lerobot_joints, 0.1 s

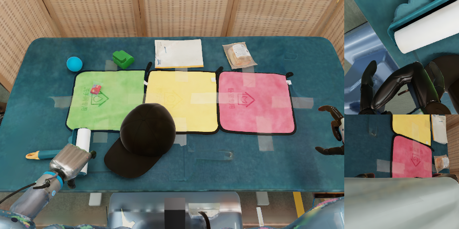R joints 0 -63 1 -96 -93 94 -2, 301 -394 233, 48 51 -71, 83 -1 55, 96, tips -18 78 133, -24 158 136, -35 86 99, -47 84 79, -64 80 72. L joints -14 -70 6 -117 69 64 58, 234 290 62, -19 -25 -95, 91 -41 -7, 95, tips 36 76 129, 48 157 129, 46 83 83, 57 81 65, 70 83 52. Camera -5 4 844, 50 1 -87, 1 -100 0
{"right_j1.pos": 0.0, "right_j2.pos": -62.9, "right_j3.pos": 0.6, "right_j4.pos": -96.4, "right_j5.pos": -93.2, "right_j6.pos": 94.3, "right_j7.pos": -1.6, "right_grip.pos": 100, "right_thumb_x.pos": -17.6, "right_thumb_y.pos": 78.0, "right_thumb_z.pos": 133.1, "right_index_x.pos": -24.2, "right_index_y.pos": 157.7, "right_index_z.pos": 136.1, "right_middle_x.pos": -34.8, "right_middle_y.pos": 86.0, "right_middle_z.pos": 98.5, "right_ring_x.pos": -46.5, "right_ring_y.pos": 84.0, "right_ring_z.pos": 79.3, "right_little_x.pos": -63.8, "right_little_y.pos": 79.8, "right_little_z.pos": 72.5, "left_j1.pos": -13.6, "left_j2.pos": -70.0, "left_j3.pos": 5.7, "left_j4.pos": -117.3, "left_j5.pos": 68.6, "left_j6.pos": 63.7, "left_j7.pos": 57.9, "left_grip.pos": 100, "left_thumb_x.pos": 36.1, "left_thumb_y.pos": 75.6, "left_thumb_z.pos": 129.1, "left_index_x.pos": 48.3, "left_index_y.pos": 156.5, "left_index_z.pos": 129.3, "left_middle_x.pos": 46.5, "left_middle_y.pos": 82.9, "left_middle_z.pos": 83.0, "left_ring_x.pos": 56.6, "left_ring_y.pos": 81.0, "left_ring_z.pos": 65.3, "left_little_x.pos": 70.1, "left_little_y.pos": 83.2, "left_little_z.pos": 52.2}

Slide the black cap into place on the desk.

{"right_j1.pos": 0.0, "right_j2.pos": -62.9, "right_j3.pos": 0.6, "right_j4.pos": -96.4, "right_j5.pos": -93.2, "right_j6.pos": 94.3, "right_j7.pos": -1.6, "right_grip.pos": 99, "right_thumb_x.pos": -17.6, "right_thumb_y.pos": 78.0, "right_thumb_z.pos": 133.1, "right_index_x.pos": -24.2, "right_index_y.pos": 157.7, "right_index_z.pos": 136.1, "right_middle_x.pos": -34.8, "right_middle_y.pos": 86.0, "right_middle_z.pos": 98.5, "right_ring_x.pos": -46.5, "right_ring_y.pos": 84.0, "right_ring_z.pos": 79.3, "right_little_x.pos": -63.8, "right_little_y.pos": 79.8, "right_little_z.pos": 72.5, "left_j1.pos": -14.2, "left_j2.pos": -71.1, "left_j3.pos": 5.7, "left_j4.pos": -117.0, "left_j5.pos": 67.0, "left_j6.pos": 63.4, "left_j7.pos": 59.7, "left_grip.pos": 100, "left_thumb_x.pos": 36.1, "left_thumb_y.pos": 75.6, "left_thumb_z.pos": 129.1, "left_index_x.pos": 48.3, "left_index_y.pos": 156.6, "left_index_z.pos": 129.3, "left_middle_x.pos": 46.5, "left_middle_y.pos": 82.9, "left_middle_z.pos": 83.0, "left_ring_x.pos": 56.6, "left_ring_y.pos": 81.0, "left_ring_z.pos": 65.3, "left_little_x.pos": 70.1, "left_little_y.pos": 83.2, "left_little_z.pos": 52.2}
